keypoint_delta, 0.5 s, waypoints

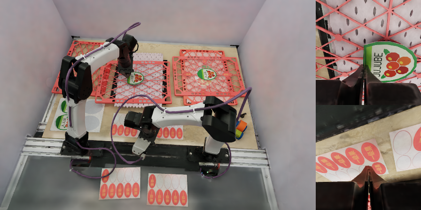R -7 814 274, 0 100 0, -93 0 37, 0. L -150 785 589, 0 96 29, 100 0 -1, 1. Camera 867, 2 89 46, 100 -2 0

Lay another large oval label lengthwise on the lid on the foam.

R500500500 L501503501491500500500499499
